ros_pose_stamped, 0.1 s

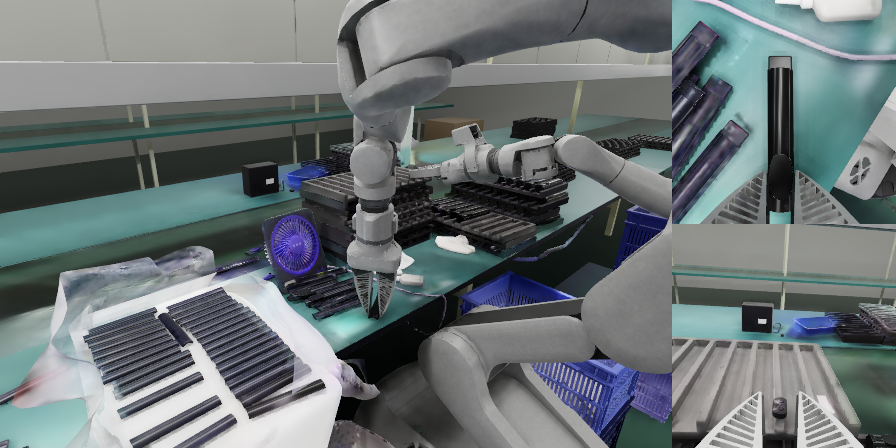R 604 -99 218, 96 -5 -29, -3 -100 6, 26. L 420 242 15, 7 -12 -99, -85 -53 1, 19. Camera -94 782 490, 71 -60 -36, -64 -77 0
right_pose: {position: {x: 0.6039, y: -0.0987, z: 0.2176}, orientation: {x: 0.802, y: 0.004, z: 0.597, w: 0.034}}
right_gripper: {position: 0.0260}
left_pose: {position: {x: 0.4202, y: 0.2416, z: 0.0150}, orientation: {x: 0.873, y: -0.482, z: 0.060, w: 0.036}}
left_gripper: {position: 0.0186}

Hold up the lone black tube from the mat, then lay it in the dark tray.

right_pose: {position: {x: 0.6050, y: -0.0991, z: 0.2160}, orientation: {x: 0.790, y: 0.004, z: 0.612, w: 0.029}}
right_gripper: {position: 0.0269}
left_pose: {position: {x: 0.4202, y: 0.2417, z: 0.0150}, orientation: {x: 0.873, y: -0.482, z: 0.060, w: 0.036}}
left_gripper: {position: 0.0128}
